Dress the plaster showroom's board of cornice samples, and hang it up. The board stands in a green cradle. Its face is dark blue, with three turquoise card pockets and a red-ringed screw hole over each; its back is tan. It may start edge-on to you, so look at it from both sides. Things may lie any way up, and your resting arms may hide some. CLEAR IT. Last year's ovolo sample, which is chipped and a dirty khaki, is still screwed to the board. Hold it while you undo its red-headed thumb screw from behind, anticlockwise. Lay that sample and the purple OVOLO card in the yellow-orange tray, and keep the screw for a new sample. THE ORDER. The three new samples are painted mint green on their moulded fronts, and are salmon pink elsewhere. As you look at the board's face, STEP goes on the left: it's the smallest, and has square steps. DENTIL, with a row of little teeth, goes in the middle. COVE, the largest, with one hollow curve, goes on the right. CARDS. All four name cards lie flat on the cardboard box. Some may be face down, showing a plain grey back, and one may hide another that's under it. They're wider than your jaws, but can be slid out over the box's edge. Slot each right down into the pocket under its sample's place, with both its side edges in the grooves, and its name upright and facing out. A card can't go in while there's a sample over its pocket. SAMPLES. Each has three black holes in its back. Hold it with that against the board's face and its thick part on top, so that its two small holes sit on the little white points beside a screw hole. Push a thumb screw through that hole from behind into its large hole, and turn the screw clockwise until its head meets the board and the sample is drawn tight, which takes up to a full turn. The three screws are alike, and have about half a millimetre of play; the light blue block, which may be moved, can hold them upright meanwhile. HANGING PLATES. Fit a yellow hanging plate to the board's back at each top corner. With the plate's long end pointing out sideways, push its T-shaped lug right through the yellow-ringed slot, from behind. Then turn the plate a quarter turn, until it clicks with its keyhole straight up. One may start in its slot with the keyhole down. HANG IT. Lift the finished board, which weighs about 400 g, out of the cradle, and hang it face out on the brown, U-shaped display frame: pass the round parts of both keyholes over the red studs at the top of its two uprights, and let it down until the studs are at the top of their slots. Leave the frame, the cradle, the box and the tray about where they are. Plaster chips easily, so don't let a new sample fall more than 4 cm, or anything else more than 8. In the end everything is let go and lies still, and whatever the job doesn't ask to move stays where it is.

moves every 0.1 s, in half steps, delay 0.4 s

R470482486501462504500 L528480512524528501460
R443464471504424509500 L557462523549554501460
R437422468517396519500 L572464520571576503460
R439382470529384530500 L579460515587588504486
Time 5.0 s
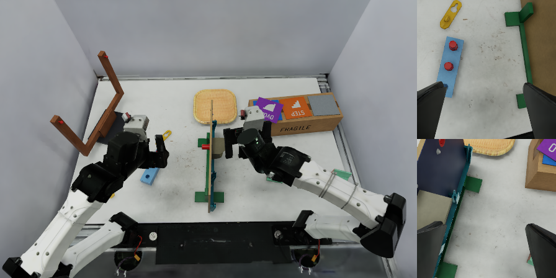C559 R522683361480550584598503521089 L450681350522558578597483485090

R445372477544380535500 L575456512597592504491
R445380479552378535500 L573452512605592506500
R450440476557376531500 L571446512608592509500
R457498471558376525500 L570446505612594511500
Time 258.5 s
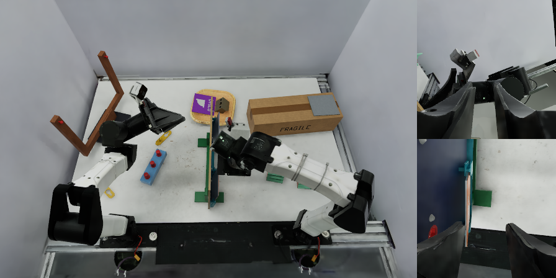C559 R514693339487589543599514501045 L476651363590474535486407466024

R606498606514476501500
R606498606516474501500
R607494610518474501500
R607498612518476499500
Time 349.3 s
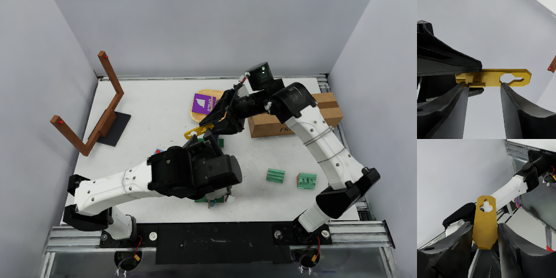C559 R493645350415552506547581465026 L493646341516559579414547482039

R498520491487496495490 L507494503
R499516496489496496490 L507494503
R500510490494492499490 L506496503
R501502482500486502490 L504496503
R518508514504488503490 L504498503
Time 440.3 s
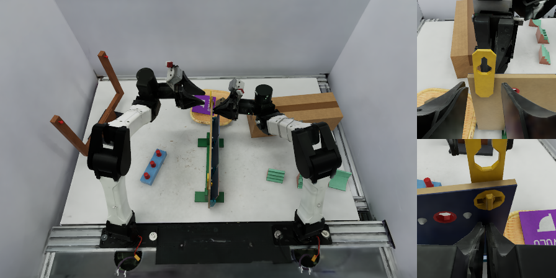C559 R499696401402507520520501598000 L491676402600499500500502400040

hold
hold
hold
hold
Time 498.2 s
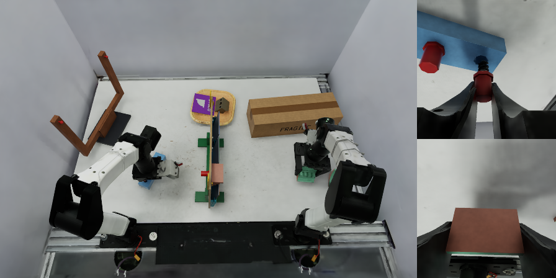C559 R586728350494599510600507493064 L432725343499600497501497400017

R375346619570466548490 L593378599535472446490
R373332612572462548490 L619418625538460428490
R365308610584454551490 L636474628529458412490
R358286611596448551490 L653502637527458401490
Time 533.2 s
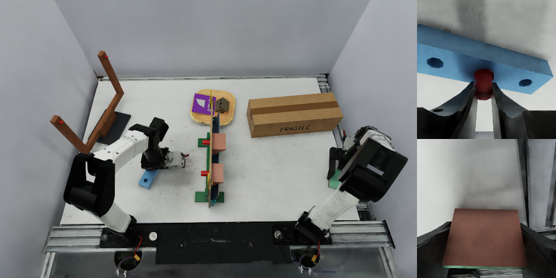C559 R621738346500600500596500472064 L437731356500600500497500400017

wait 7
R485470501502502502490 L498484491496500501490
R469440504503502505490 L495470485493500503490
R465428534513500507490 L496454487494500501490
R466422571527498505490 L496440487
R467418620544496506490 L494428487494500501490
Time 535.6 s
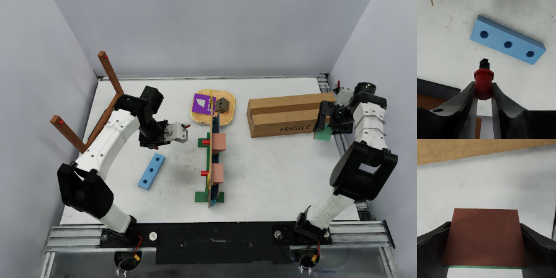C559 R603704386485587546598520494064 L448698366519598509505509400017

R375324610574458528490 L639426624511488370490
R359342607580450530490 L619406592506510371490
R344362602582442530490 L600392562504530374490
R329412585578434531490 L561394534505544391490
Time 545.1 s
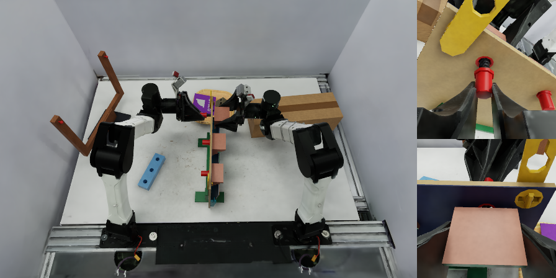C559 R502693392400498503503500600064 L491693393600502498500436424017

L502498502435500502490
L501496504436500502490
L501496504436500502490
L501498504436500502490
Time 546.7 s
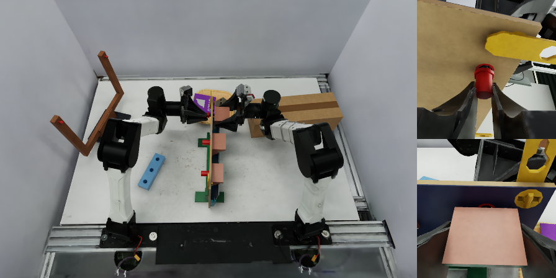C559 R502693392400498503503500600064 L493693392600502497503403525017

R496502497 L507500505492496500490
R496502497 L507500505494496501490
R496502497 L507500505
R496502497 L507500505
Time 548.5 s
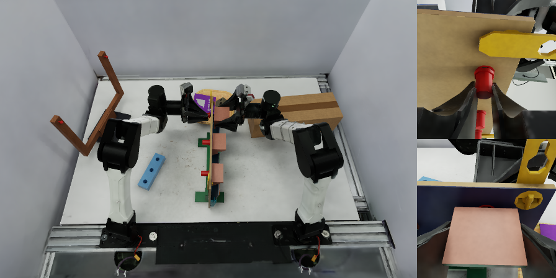C559 R502693392400497503503500600064 L494693392600503497503400502017

R500502502 L506502511616498500490
R498502502 L506502511616496500490
L506500511618496498490
L506498511620494499490
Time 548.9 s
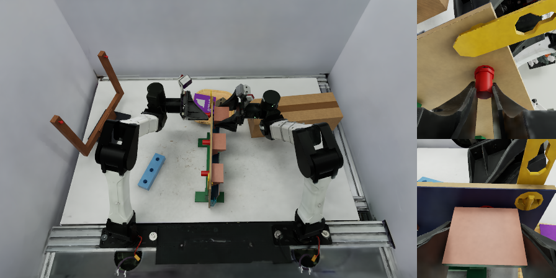C559 R501693392400497503503500600064 L494693393600503497501411454017

L506498511620496499490
R496500501 L504496511619496496490
R496502501 L504494511619496496490
R496502501 L504492511621496497490
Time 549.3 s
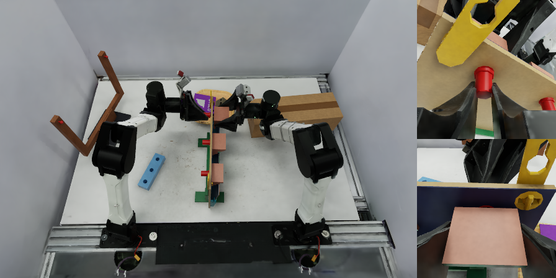C559 R501693392400497503503500600064 L494692393600503497499444417017

R496500501 L504492509621496497490
R494500501 L504490509621496497490
R494502501 L502488509621496497490
R494500501 L503488507621498497490
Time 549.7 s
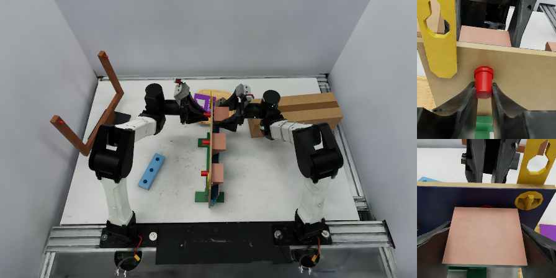C559 R501693392400497503503500600064 L494692393600503497497492400017

R494500501 L503486507621498497490
R494500501 L503486505621498497490
R494500499 L502486502621498497490
R496500499 L502486502621498497490
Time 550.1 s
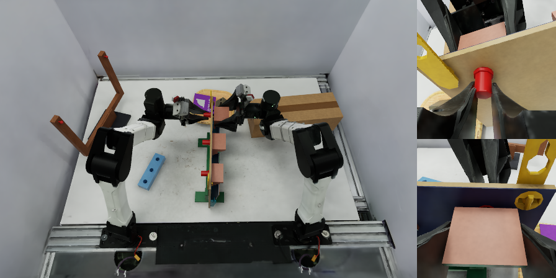C559 R501693392400497503503500600064 L495692392600502497497541409017

R496500499 L502486500620498499490
L502486498618498498490
L502486498618498498490
L502494498604498498490
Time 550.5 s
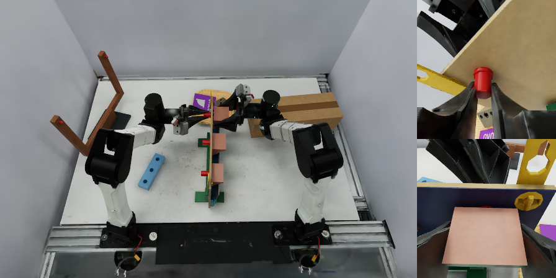C559 R501693392400497504504500600064 L495691392600502497497581441017

L502500498590500499490
L502500498565500498490
L502500498543500498490
L502500498527500499490
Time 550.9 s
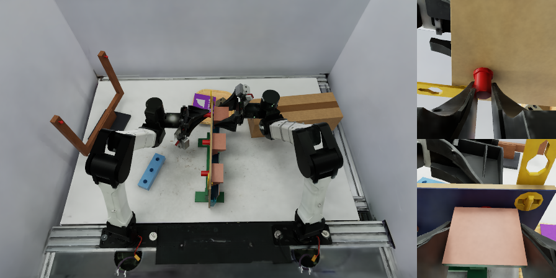C559 R501693392400498504504501600064 L495691392600503498497599487017

L502500498518500499490
L502502498512500500490
L502502498510500500490
L502502498508500500490
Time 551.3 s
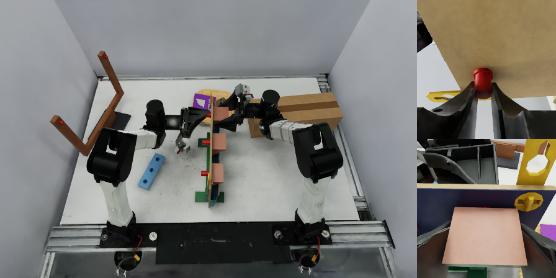C559 R501693392400498504504501600064 L495692391600503498498599514017

L502502498508500500490
L502504498500500500540
L500508498494500501540
L498508498467500502536
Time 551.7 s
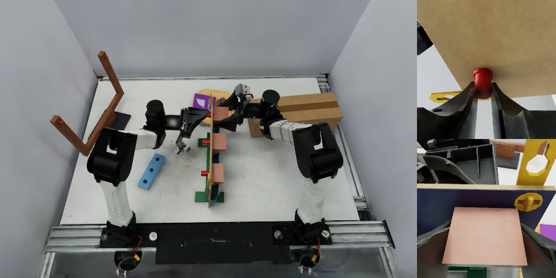C559 R501693392400498504504501600064 L495692391600503498498598517017

R509500504 L490510498441502501500
R507500503 L483508495404502502500
R507500503 L475502493380502501500
R507500503 L467492492364500500500
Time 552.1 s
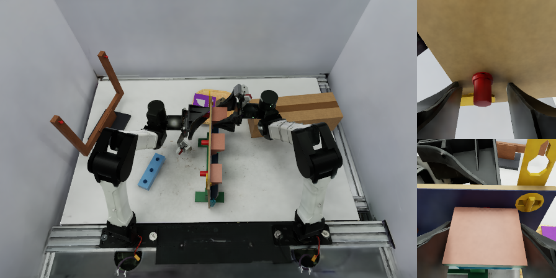C559 R500693391400498503503501600064 L495692392600503500497599516054

R507500503 L463476491360498499500
R507500503 L467466490358500499500
R507500503 L468470496353498500500
R507500503 L471476501351496502500
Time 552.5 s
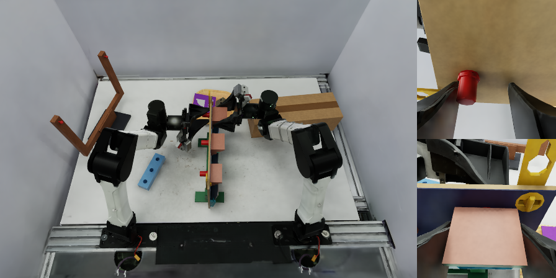C559 R500693391400498503503501600064 L495696392600504500496597475056

R506500503 L471482503349492502500
L473488501347494503500
L478496498345496503500
L480504500343496502500
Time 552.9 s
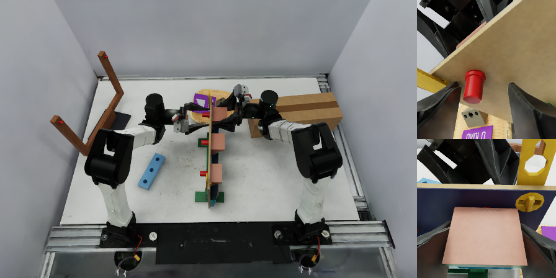C559 R500693391400498503503501600064 L495693391600503497496561421056

L478504500343498502500
L476500499345498503500
L477494502347498501500
L477492502353498502500
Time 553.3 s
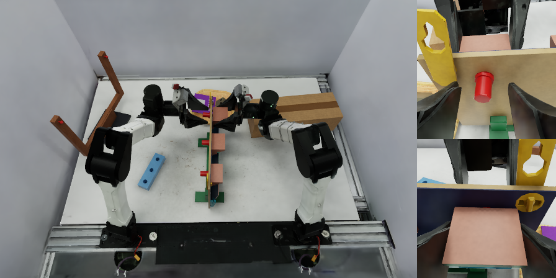C559 R500693391400498503503500600064 L494690392600503499499498400056

L477492504357498501500
L477494504382498502500
L475494505402500500500
L475492505439500500500
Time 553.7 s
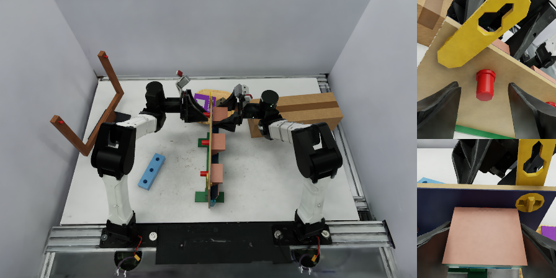C559 R500693391400498503503500600064 L494692393600503500502432427056

L475490505465502499500
L475488505488502498500
L475488505
L475488505
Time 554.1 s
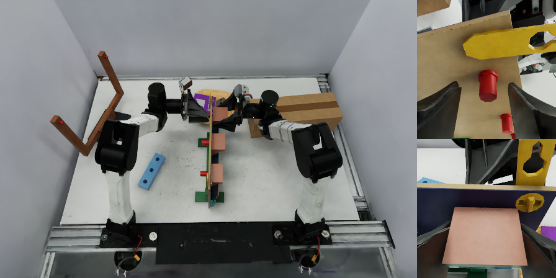C559 R500693391400498503503500600064 L494694393600504500504403476056

L475492505
L479494504506502499500
L487496502506504499500
L496498497
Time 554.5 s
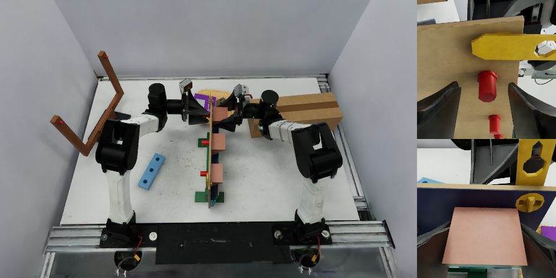C559 R500693391400498503503500600064 L494693393600504500504401489056

L501500494
L503502496
L502504498
L502504500
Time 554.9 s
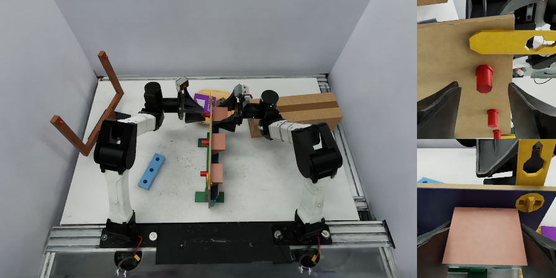C559 R500693391400498503503500600064 L491692394600504500504401488056

L502504500
hold
hold
hold
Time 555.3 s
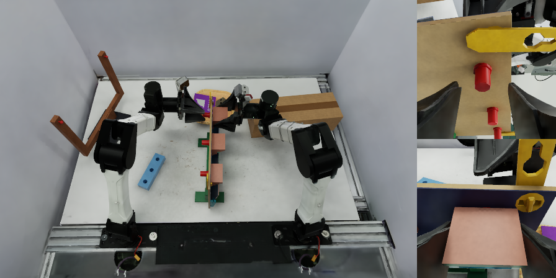C559 R500693391400498503503500600064 L491692394600504499503401486056

hold
L506502499498498500482
L513502498498498498482
L513502498498498498487
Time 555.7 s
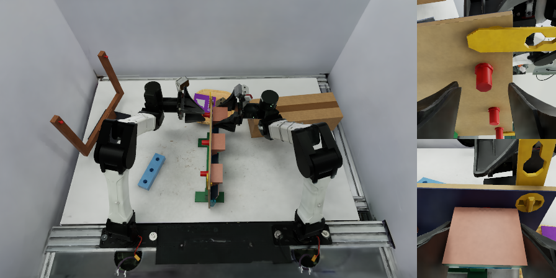C559 R500693391400498503503500600064 L491692394600504499503401485056

L515504497
L520504494
L522504492
L518504493
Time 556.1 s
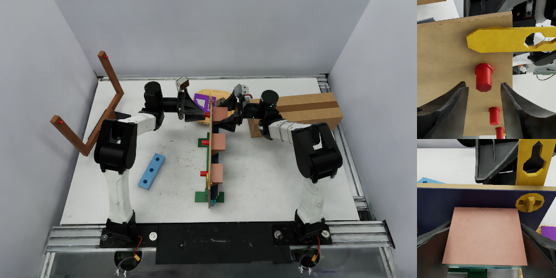C559 R500693391400498503503500600064 L491692394600503499503401484039

L511504494494498499500
L507506497494498499500
L507506497494498501500
L505508497492498500500
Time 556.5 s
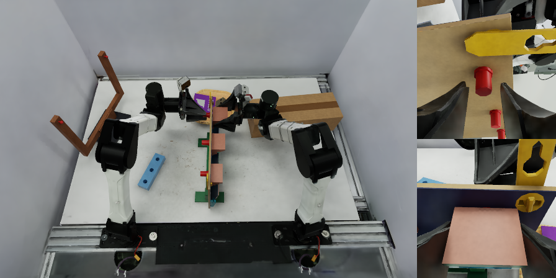C559 R500693391400498503503500600064 L493692394600503498502401483038

L505506497492498500500
L505506497494498501462
L505506495494498501462
L503504496496500499476
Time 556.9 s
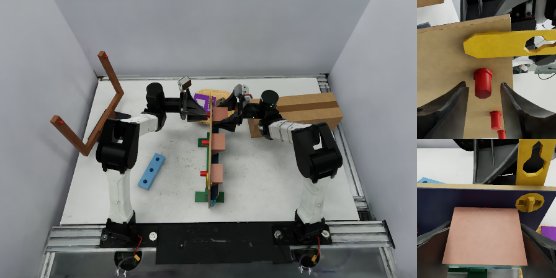C559 R500693391400498503503500600064 L493692394600502498502402483038

L503504496498500500484
L503502496498500500484
L503502496500500500484
L503502496
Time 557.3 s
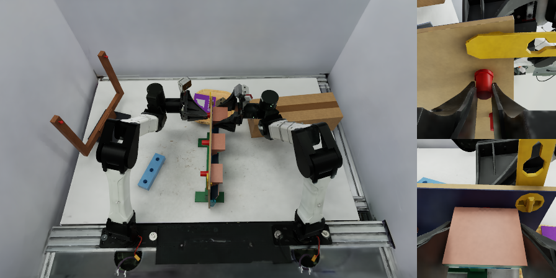C559 R500693391400498503503500600064 L493693394600502499502401485017

L501502496
L501502496
L501502496
L500502498
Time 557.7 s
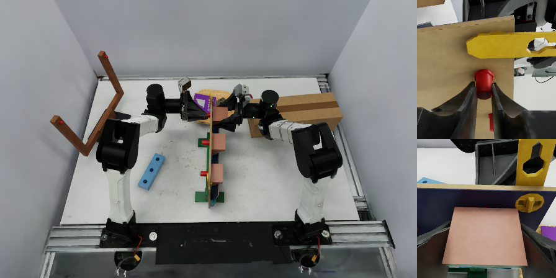C559 R500693392400498503503500600064 L493693394600502500502401485017

L500502498
L498502498
hold
L500504502538502501490
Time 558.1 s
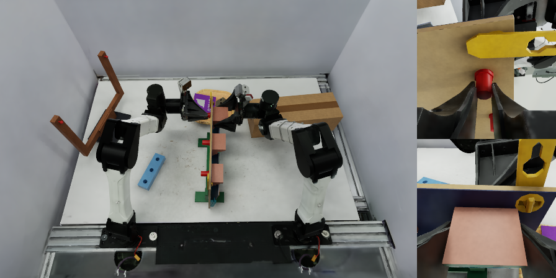C559 R500693392400498503503500600064 L494693394600502500502401485017

L500506508579502501490
L500504508604502500490
L500502508612502499490
L500502508612502499490
L498502508612500501490
L499502506612500499490
L498500508610498499490
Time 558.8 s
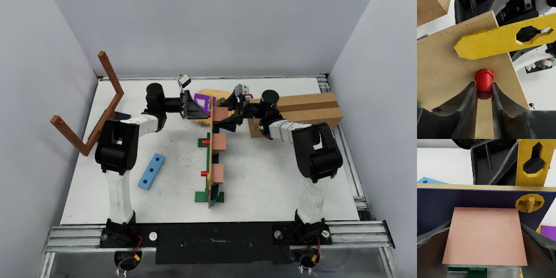C559 R501693391400498503503500600064 L494692394600502500501410456017

L498500508610500499490
L498498508610500499490
L497496507612500499490
L497496507612498499490
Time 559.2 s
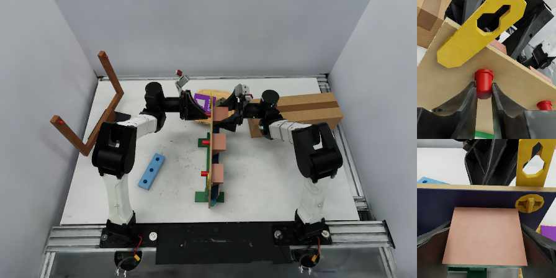C559 R501693392400498503503500600064 L494691393600502499500443418017

L497494507613498497490
L497492507613500497490
L497492506613500497490
L500500500500500500490
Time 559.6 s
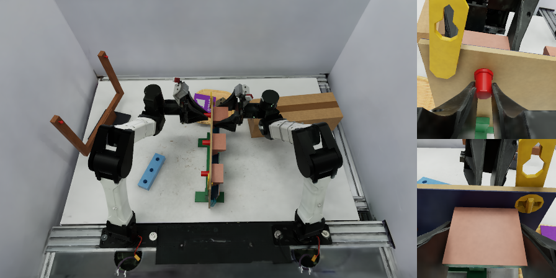C559 R501693392400498503503500600064 L494691392600501499499489401017

L500500500500500500490
L500498500486500499490
L500498500494502501490
L500500500494502501490
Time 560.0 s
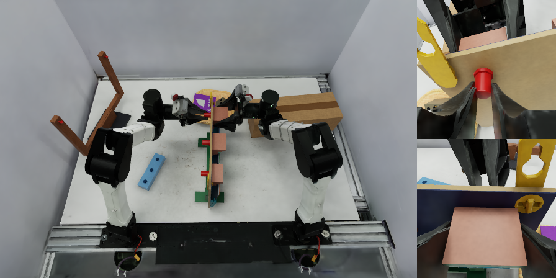C559 R500693392400498503503500600064 L494691392600501499499533406017

R500500498500500500519 L500500500494502501490
R500500498500500500519 L500500500494502501490
R500502498500500500518 L500500500494502501490
L500498500494502501490
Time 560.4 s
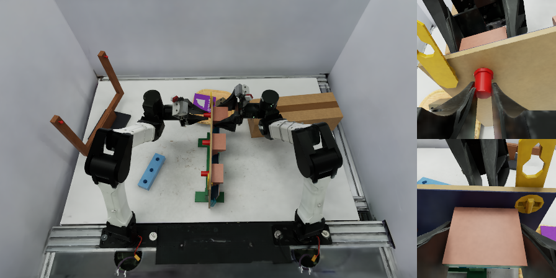C559 R500693392400498503503500600064 L494691392600501500500534406017

R500496500 L500498500494502501490
R500496500
R500496500
R500496500
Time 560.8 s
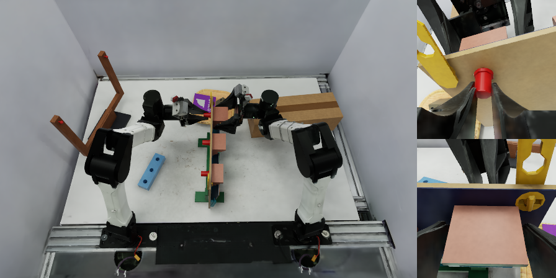C559 R500693392400498503503502600082 L494691392600501500500534406017

R500496500
L500498500513502498490
L500498500527504497490
L500500500539504497490
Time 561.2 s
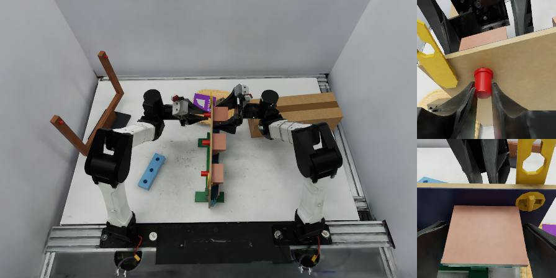C559 R500693392400498503503502600082 L494691392600501500499532405017

L500500498552504496490
L500500500500500500490
L500500500500500500490
hold
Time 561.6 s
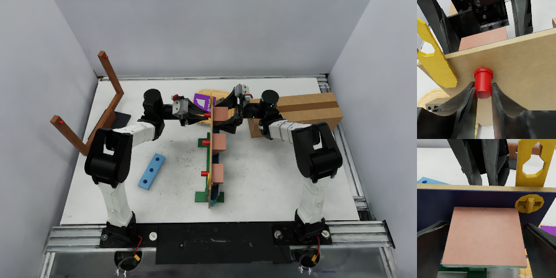C559 R500693392400498503503500600082 L494691392600502500499531405017

hold
R525498495502496500500 L500498500502500500519
R551496489502494500500 L500498500502500500519
R572492485504492501500 L501498496502502500517
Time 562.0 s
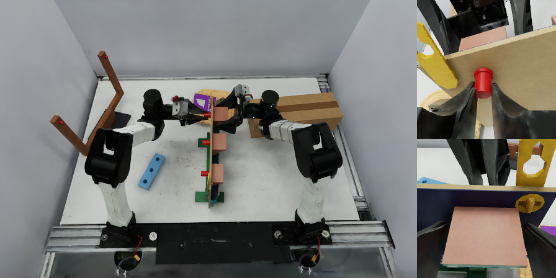C559 R500693392400497503503500600082 L494691392600501499499534406017

R583482483504490501500 L500494498509502498500
R590482487504494501500 L481492502511502498500
R596484490504498501500 L462492505511500498500
R567482489 L445496522504488499500
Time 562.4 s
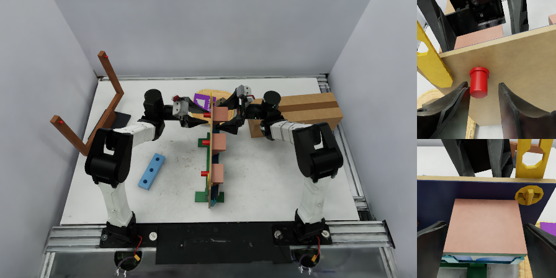C559 R504694392400498503503500600082 L494692391600502498497530405034

R537478487504494501500 L433502530498480502500
R505474483506492501500 L442488526484460507500
R492476480504490499500 L459474514473444511500
R493482484502492498500 L478428490470426517500
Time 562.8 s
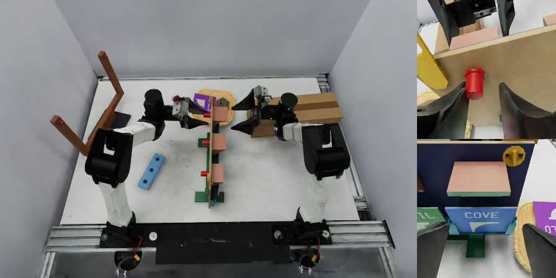C559 R519696393400497506506502600082 L494692390600502496495528404035

R493484484502492498500 L484384477475414522500
R492482488502494500500 L486366467475406526500
R493486493 L478374467470398527500
R496490497 L467378481469388523500
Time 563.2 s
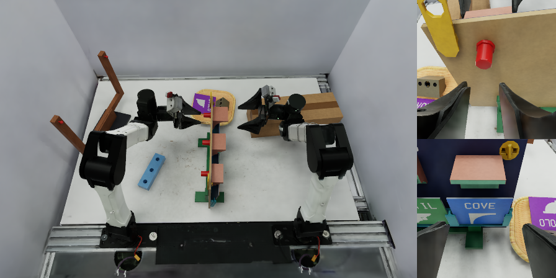C559 R523695393400497506506501600082 L487693393599507510509515402035

R500494500 L459372492472380519500
R502494502 L459412480471376515500
R502494502 L460452466471374513500
R502496502 L455536449464374516500
